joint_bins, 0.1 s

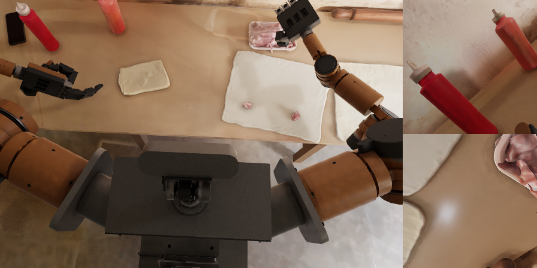R joints 129 -67 49 55 -69 -19 -96, 686 -362 67, 16 -31 -94, -96 16 -22, 13, tips -95 -80 143, -92 -104 136, -54 -104 136, -37 -90 42, -19 -109 35. L joints -69 -53 -155 93 -109 -126 -16, 432 519 115, 93 1 -36, 1 -100 0, 151, tips -94 46 167, -184 208 115, -159 231 111, -37 91 43, -19 109 35. Camera -147 -21 1189, 30 1 -95, 5 -100 1

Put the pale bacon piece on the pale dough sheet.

124 127 122 141 142 118 115 21 128 128 128 128 128 128 128 128 128 128 128 128 128 128 128 128 128 128 128 128 128 128 255 128 128 128 128 128 128 128 128 128 128 128 128 128 128 128
